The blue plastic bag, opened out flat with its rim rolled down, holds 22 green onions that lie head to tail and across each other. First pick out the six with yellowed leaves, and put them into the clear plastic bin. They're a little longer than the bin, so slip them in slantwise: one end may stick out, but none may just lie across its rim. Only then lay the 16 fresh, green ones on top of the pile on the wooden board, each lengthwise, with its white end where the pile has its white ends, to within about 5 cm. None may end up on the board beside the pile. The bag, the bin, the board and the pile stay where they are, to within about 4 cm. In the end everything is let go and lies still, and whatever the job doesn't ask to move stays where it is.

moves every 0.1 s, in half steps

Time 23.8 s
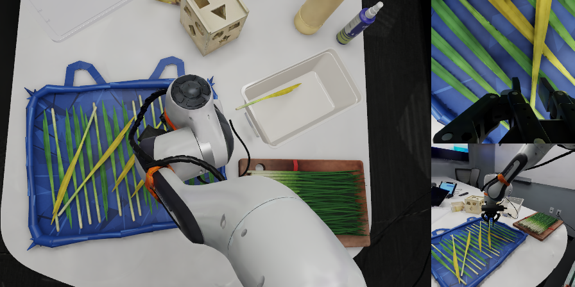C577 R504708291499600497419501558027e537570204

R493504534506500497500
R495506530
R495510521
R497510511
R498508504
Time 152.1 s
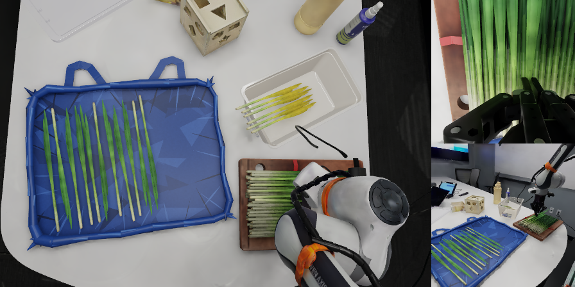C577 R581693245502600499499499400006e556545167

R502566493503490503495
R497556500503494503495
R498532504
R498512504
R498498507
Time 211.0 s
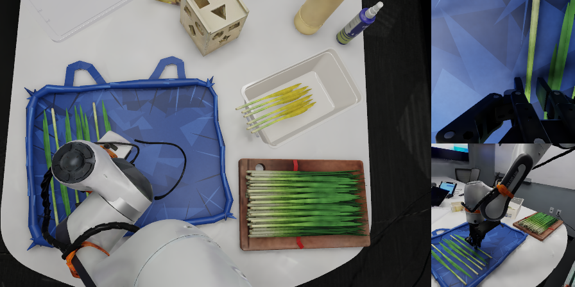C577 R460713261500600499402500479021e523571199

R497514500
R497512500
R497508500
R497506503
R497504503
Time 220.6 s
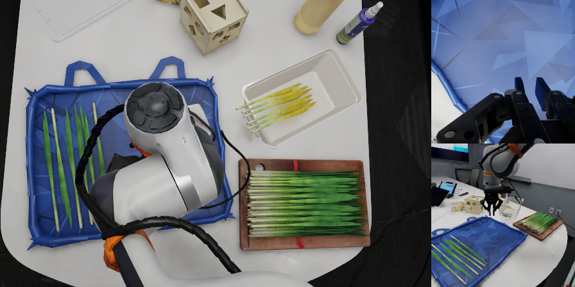C577 R490677274500600497407501537020e537553182

R329600572504436502500
R328600571504436502500
R328602568503436500500
R338602564503440500500
R350602559501444499500
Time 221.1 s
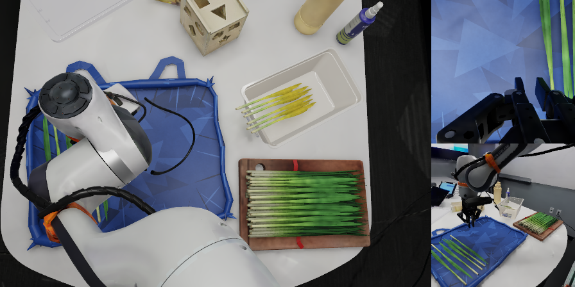C577 R459690282499600499400499498020e526568198

R385614550501456499500
R419624543500468497500
R455618534502482496500
R481606526502490496500
R494576522504494496500
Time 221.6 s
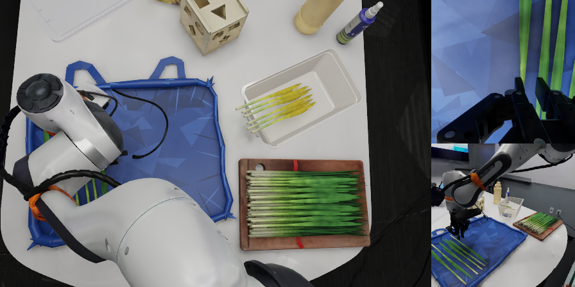C577 R447705285499600497402498482020e518584207

R497550520504496496500
R497532517506496497500
R497526514506496497500
R500526508506498497500
R501528507504498496500
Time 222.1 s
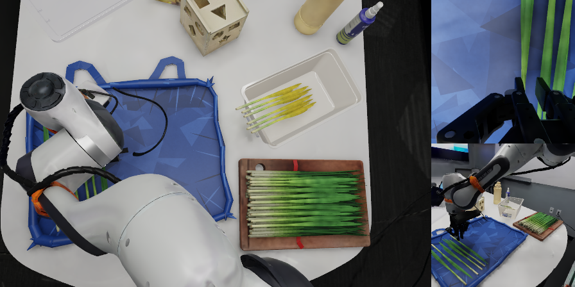C577 R446707287499600497402498481020e517587208

R500528506504498496500
R498522507
R496514507
R497504506
R500498506
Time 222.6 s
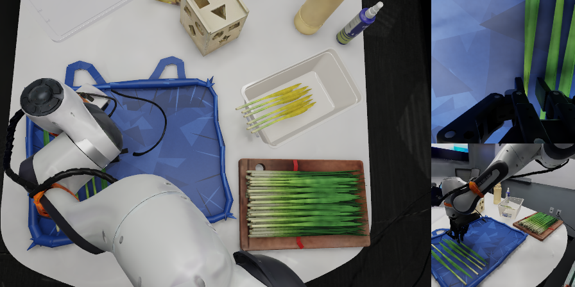C577 R446711287501600499402500479020e516589208

R500494503
R501496501
R500498497
R502498496
R502498496
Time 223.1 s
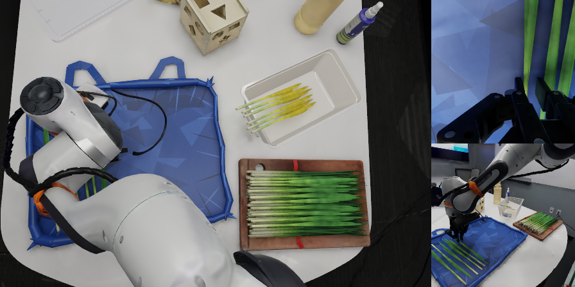C577 R446710288500600499402500480020e516589208

R502498496
R502498496
R502498496
R502498496
R502498496
R502498496
R502498496
R502498496
R502498496
R503504497
R501510499
R501514499
R501520499
R501520501
R500520503
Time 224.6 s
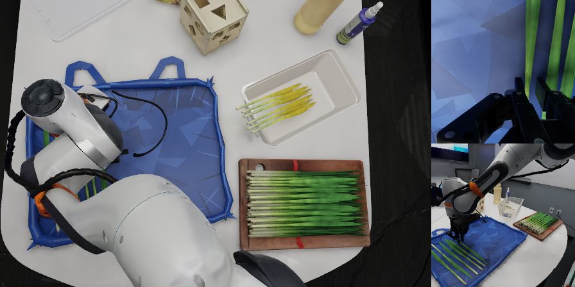C577 R447712287501600498402501480020e516589208

R498522504
R500522506
R500522506
R498518507
R500514508
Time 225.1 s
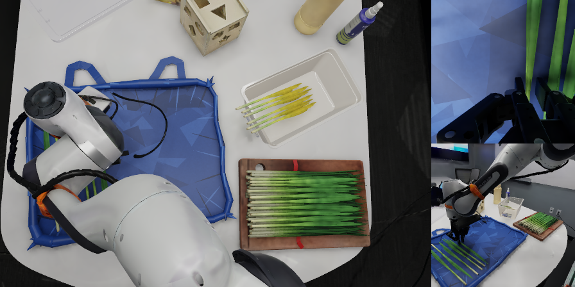C577 R447713286501600498402501480020e515590208

R500512508
R500512508
R500512508
R500510508
R500508506
R498504504
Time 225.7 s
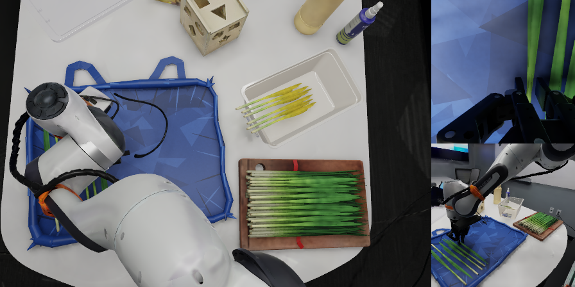C577 R447714287500600499402500481020e515590209

R498504504
R498504504500500500480
R498504504500500500480
R500504503500500500484
R500504503500500500493
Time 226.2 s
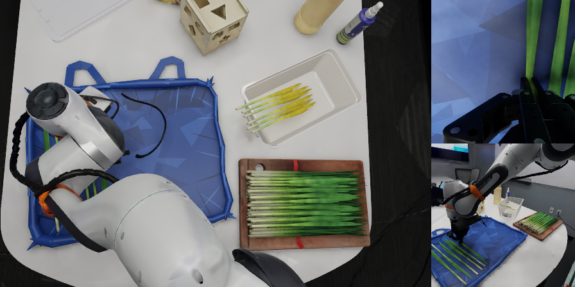C577 R447714287500600499402500481006e516590209

R500504503500500500494
R500504503500500500494
R500504503
R500504503
R499504501
R500504500
R500492500
R500480500
R506448497
R511418498500496500495
R546396487500486500495
R580382471499476499495
R633388449494462497495
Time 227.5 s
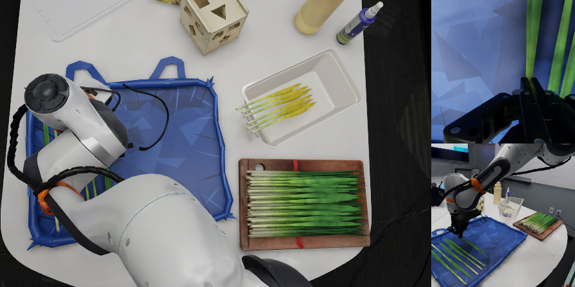C577 R451705291500600502403500475006e519584207

R671398428493452498495
R690408413493446498495
R696414405494444500495
R691416400496442501495
R687416399497442503495
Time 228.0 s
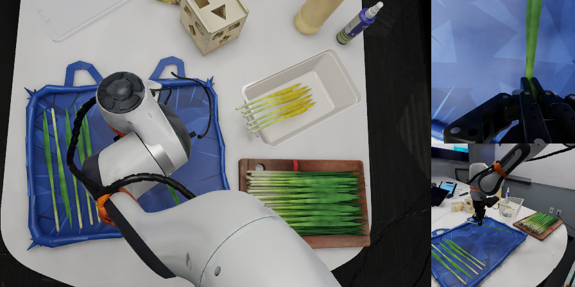C577 R484694285501600500415501447006e536566199

R684418399497442503495
R683420403499440501495
R681424404501440501495
R680428408501440501495
R678434410503440500495
